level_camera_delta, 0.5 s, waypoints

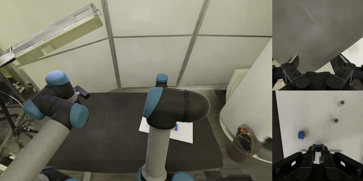R 161 918 717, 0 100 1, 96 0 -26, 12. L -317 650 429, 2 100 2, 78 0 -62, 85. Camera 970, -2 72 69, 100 2 0

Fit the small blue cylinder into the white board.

R500506500500500500488
